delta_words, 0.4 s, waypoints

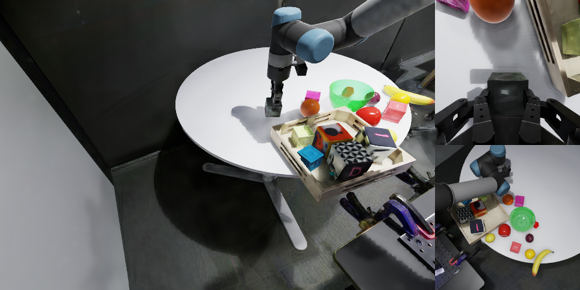R 176 469 663, -1 100 0, -10 0 -99, 42. Camera 548, -6 71 70, 100 8 0

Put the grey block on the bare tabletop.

R right 3 down 32 away 1 tipaway 0 close 40
